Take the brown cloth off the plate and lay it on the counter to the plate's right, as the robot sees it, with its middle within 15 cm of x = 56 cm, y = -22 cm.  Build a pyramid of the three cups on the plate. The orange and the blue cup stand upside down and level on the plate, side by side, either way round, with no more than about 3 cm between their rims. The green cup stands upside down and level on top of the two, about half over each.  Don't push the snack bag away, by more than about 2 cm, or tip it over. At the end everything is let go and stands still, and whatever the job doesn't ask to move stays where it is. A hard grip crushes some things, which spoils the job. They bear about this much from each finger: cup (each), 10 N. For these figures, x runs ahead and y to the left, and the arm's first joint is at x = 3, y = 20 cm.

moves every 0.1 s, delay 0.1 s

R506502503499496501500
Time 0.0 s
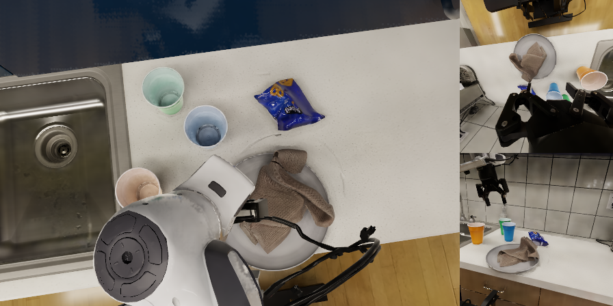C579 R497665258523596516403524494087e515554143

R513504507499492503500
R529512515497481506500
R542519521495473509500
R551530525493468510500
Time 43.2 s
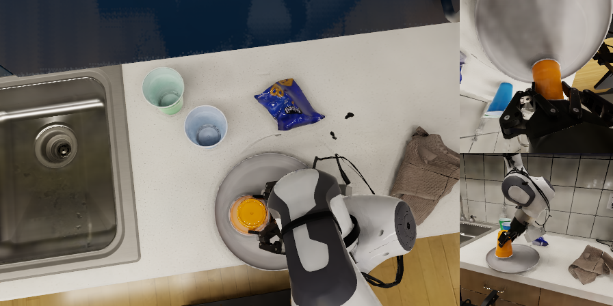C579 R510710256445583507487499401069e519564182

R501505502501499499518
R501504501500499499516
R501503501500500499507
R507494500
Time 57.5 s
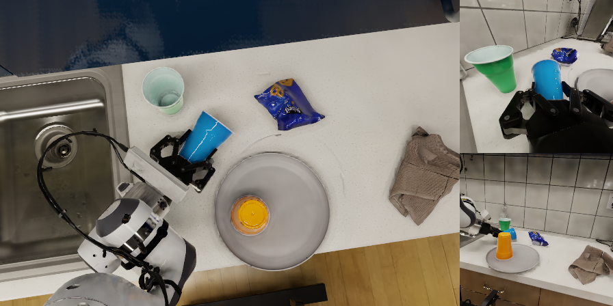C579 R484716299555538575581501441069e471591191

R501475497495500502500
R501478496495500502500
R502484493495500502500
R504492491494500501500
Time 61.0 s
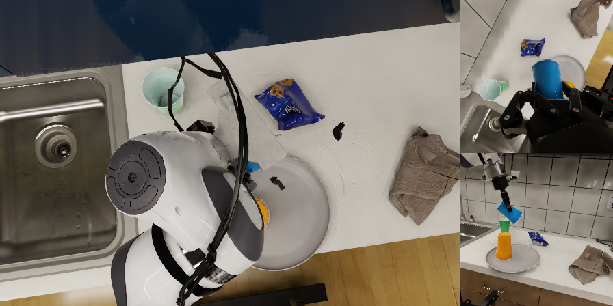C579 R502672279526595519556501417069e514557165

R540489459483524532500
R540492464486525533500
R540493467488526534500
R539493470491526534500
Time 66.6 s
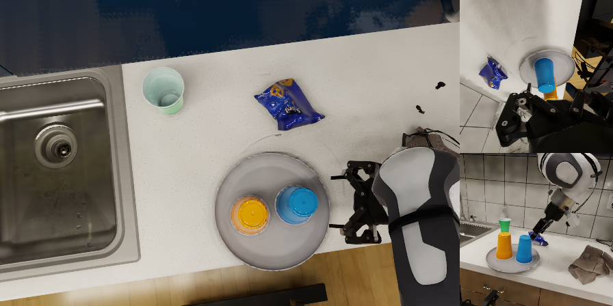C579 R545692262453588504493501400087e526562178

R434493502499488473500
R434497503501488472500
R438499505502488472500
R441499508504489472500
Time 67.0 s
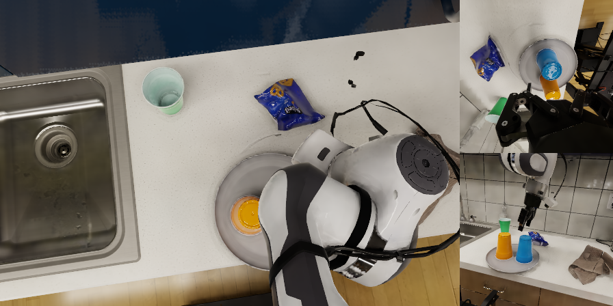C579 R527689266481598498509500400087e520559170

R443500511505489472500
R443500514506489472500
R443502518507488472500
R443503524508488471500
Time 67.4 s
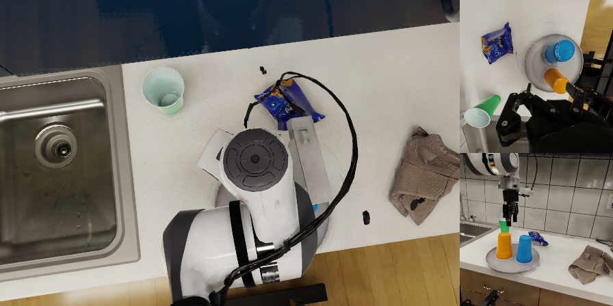C579 R509688270512599504524501403087e514559169

R442505531509488470500
R442506534510489469500
R440507539512489468500
R439506542513488467500
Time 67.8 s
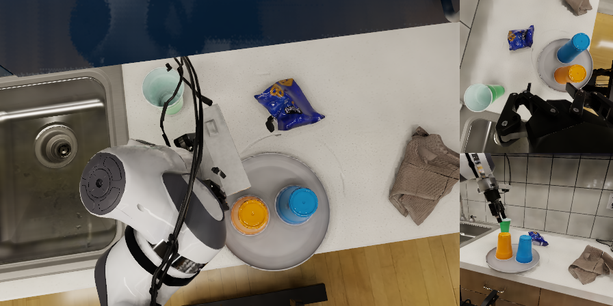C579 R491688277538591519540502408087e503562174

R438506546515488467500
R436506549517488468500
R436506552520488469500e431558529
R435506554521488470500e431565526
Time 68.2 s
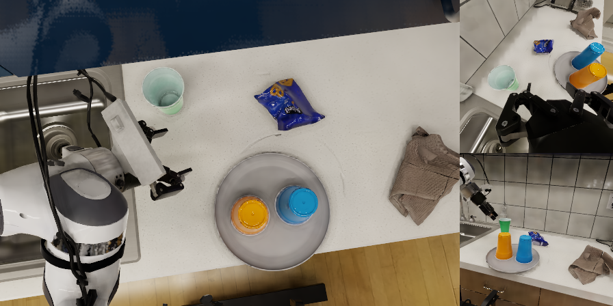C579 R472688289558571539555500417087e486572182

R439511554521489473500
R441516554521490475500
R455526546517493481500
R468533538513496486500
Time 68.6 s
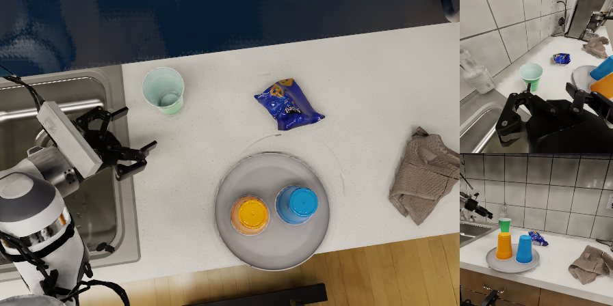C579 R454692302566547558566499425087e470589188

R485542529510498491500
R496547523507500495500
R502539516506501496500
R503531512505500498500
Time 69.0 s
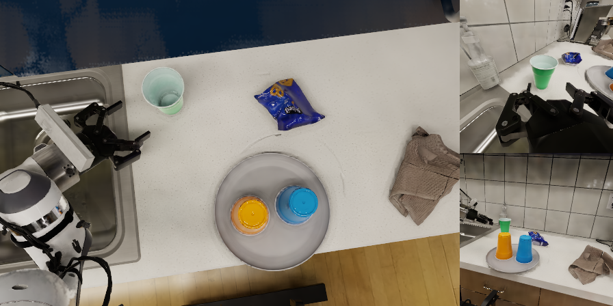C579 R450705309568538563569498427087e462605193

R501517509504500499500
R498507507503500499500
R496501506
R496500505
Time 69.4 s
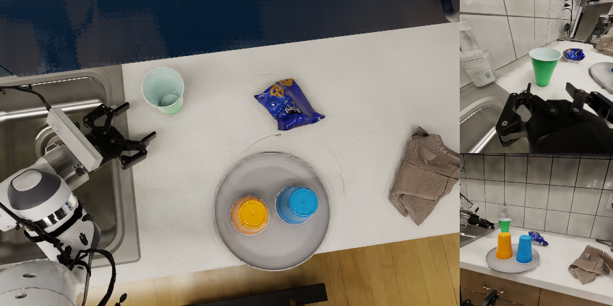C579 R451711311568536563568499427087e461611195

R498500503
R499501503
R499502502
hold
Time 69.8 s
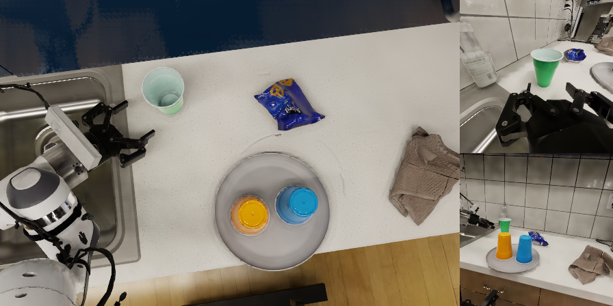C579 R451711312568535564568499427087e461612195

hold
R499499499
R499498498
R500498498
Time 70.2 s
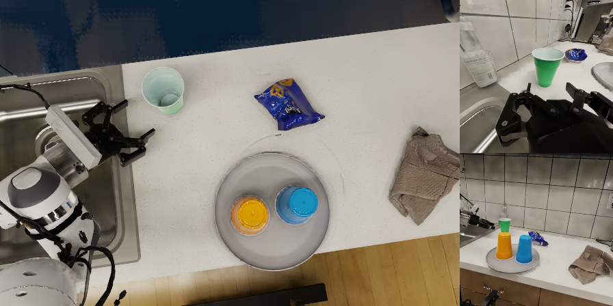C579 R450711312568535564569499427087e460613195

R501498498
R502499498
R502499498
R502500498
R501500498
R501500498
R501500498
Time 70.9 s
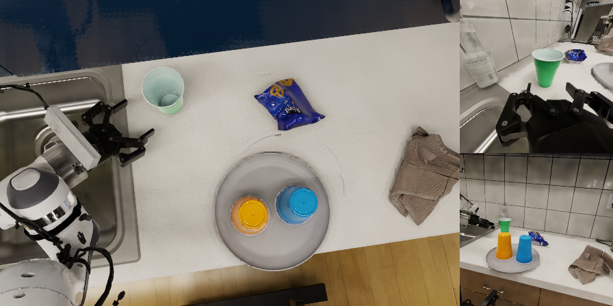C579 R450711312569534564569500427087e460613195

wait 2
R507503504
R514506510
R525512521
R533519530
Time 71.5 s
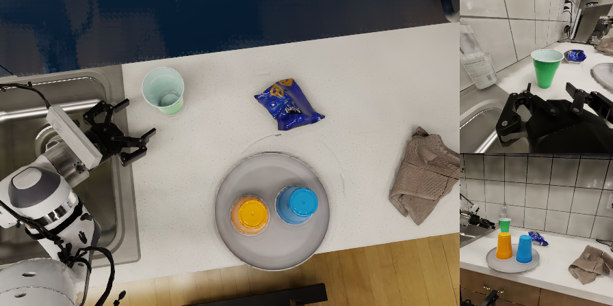C579 R452711313569533564568500427087e460613195

R534523535
R532523537500498502500
R521519533500497502484
R512514527500496501484
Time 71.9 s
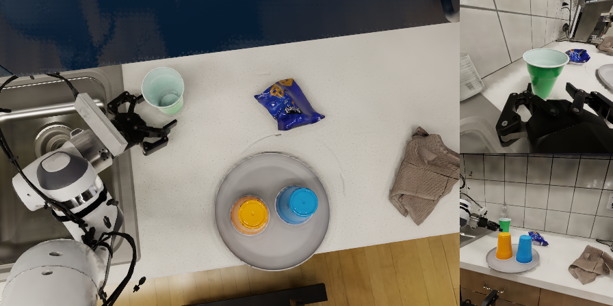C579 R464715320571534562566499425086e463616199

R502510520500496501486
R497507515500496500500
R495505512500496500500
R496505511500496500500
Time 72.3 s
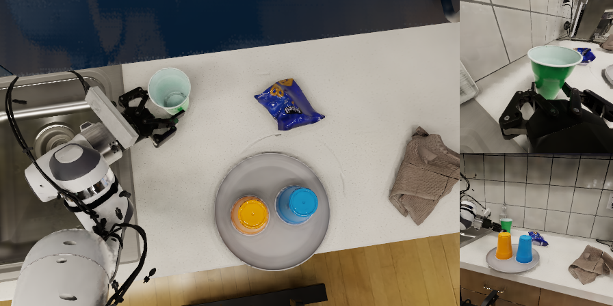C579 R466717323571534562566500425071e465619201

R497495511500496500500
R498485510500496500500
R499472508498497502500
R499462504496497504500
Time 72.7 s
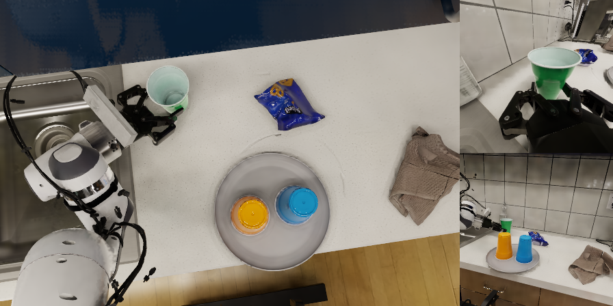C579 R466716325570533563567501426071e465618201

R501462491488497512500
R504467477480498519500
R507481458472498527500
R508491445467498532500
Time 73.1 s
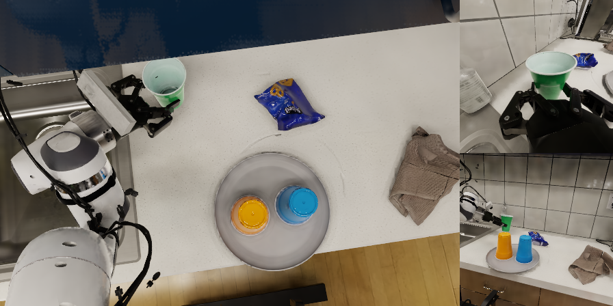C579 R465707325565545561567502426071e470607201

R507499434465497534500
R506502429466497535500
R504504427467496535500
R502505428467496535500
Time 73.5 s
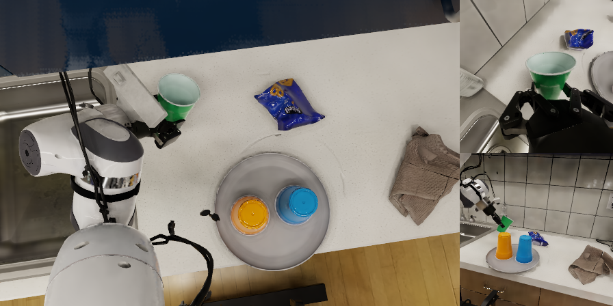C579 R467708311544581539566500425071e486589201

R501507432469496535500
R501509436470496534500
R501512447474496531500
R500515456477496529500
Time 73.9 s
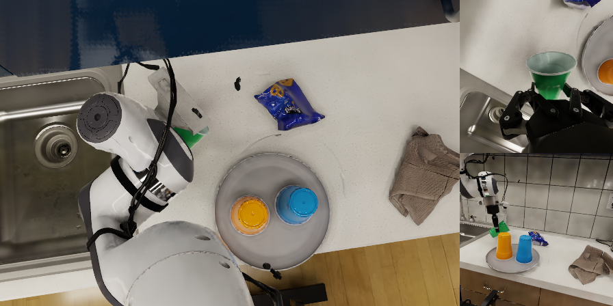C579 R468712293511599508566499424071e503581201

R498518469484496521500
R496520479489496514500
R493520487493496508500
R491517491496496505500
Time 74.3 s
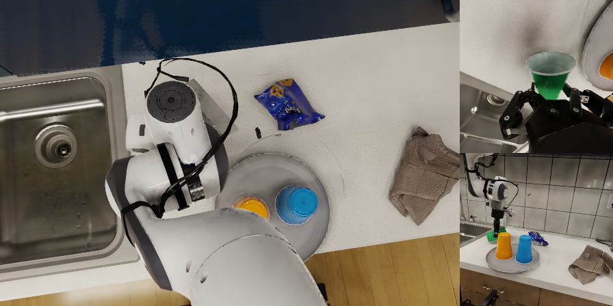C579 R470718285491599492566500425071e513582204

R492510495498497503500
R493503500499497503500
R495500502500498502516
R496498503501498502516
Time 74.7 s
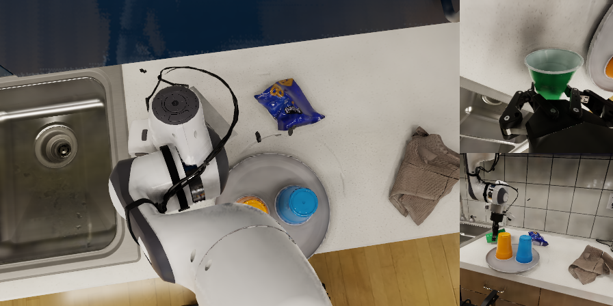C579 R468722283489599488567499426072e513584206

R496497502504498498514
R497496502507498495505
R498494501517498484500e472484482
R501491499525499473500
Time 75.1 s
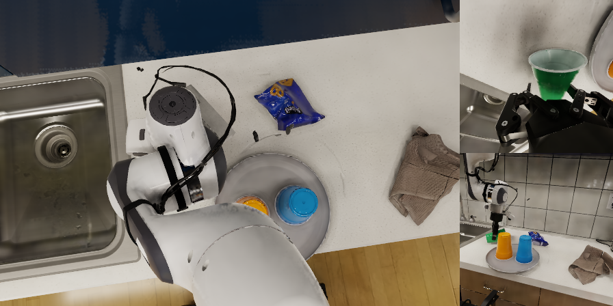C579 R468722285491599492568500426087e511584205

R501487493531499466500
R498483490526500473500
R498479490528500473500
R503481495522500480500
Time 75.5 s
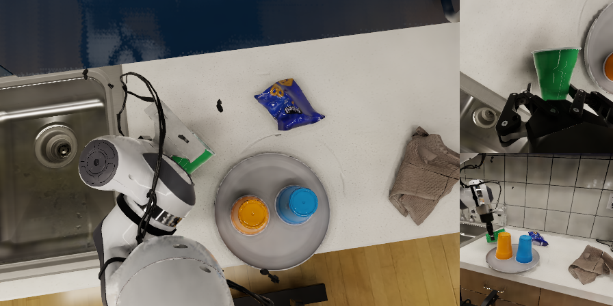C579 R467722285521596518569498428087e496581199

R508482497528501474500
R509483497533501467500
R506485498536501464500
R499489498537500465500
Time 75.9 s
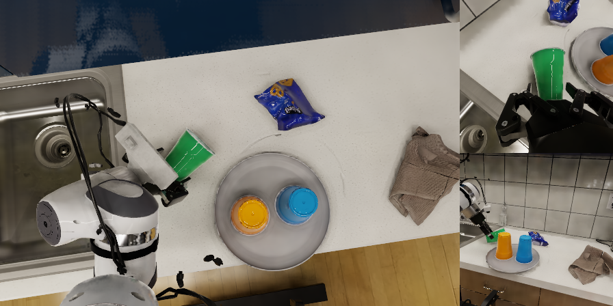C579 R469718284547578542568498427087e481582191

R496493503529499473500
R497495509523498480500
R500496513515499489500
R503495514509499495500e492511502
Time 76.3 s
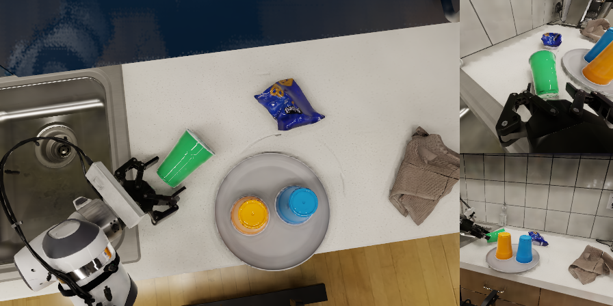C579 R467717281565548559568498427087e465589184

R503494512505499498500e500504504
R502493509504499499500
R502494506
R501496504
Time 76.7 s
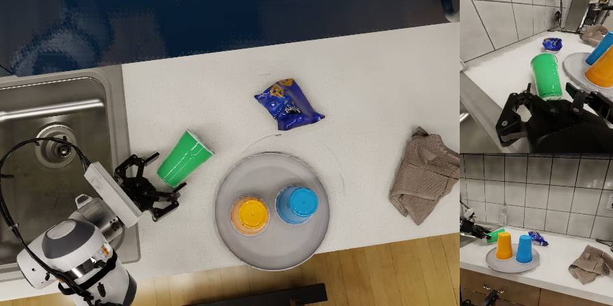C579 R468716283566544561568499427087e463592184

R501498502
hold
hold
hold
